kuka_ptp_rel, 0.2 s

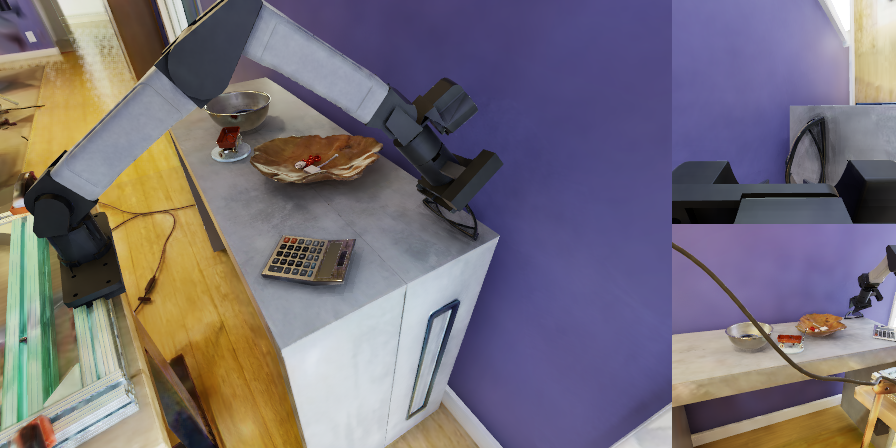R joints -21 147 112 -14 6 77, 600 -201 50, 58 -33 -75, -78 5 -63, 40. Camera 118 -530 433, 41 65 -64, 83 -56 -4

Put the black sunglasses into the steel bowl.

PTP_REL {A1 -0.06, A2 1.21, A3 1.30, A4 -0.19, A5 -0.04, A6 -0.05}
GRIP(40.0)
